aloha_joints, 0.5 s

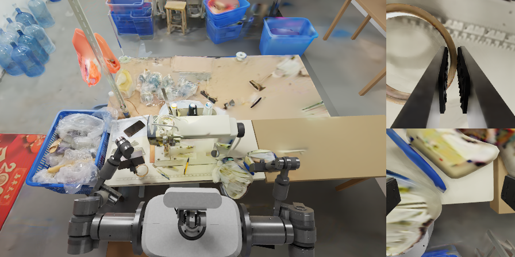R joints 120 -71 -82 -114 23 130 1, 392 -422 80, 25 2 -97, 2 -100 -2, 94. L joints -110 -76 120 -116 -37 129 115, 381 381 41, -17 -5 -98, -30 95 0, 7. Camera -85 3 1316, 54 0 -84, 2 -100 1
[-1.912, -1.334, 2.100, -2.025, -0.639, 2.253, 2.008, 0.08, 2.088, -1.241, -1.430, -1.992, 0.396, 2.277, 0.018, 1.00]

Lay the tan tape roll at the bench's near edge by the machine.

[-1.934, -1.349, 2.186, -2.022, -0.652, 2.234, 1.982, 0.00, 2.088, -1.241, -1.430, -1.992, 0.396, 2.277, 0.018, 1.00]
